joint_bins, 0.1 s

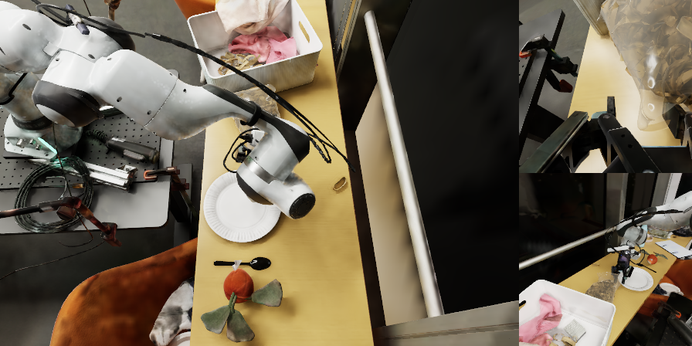R joints -25 63 7 -67 31 84 65, 584 -55 74, -36 76 -54, 90 13 -42, 49. Camera 618 -590 956, 0 46 -89, 100 0 0

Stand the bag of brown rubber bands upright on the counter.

128 128 128 128 128 128 128 139
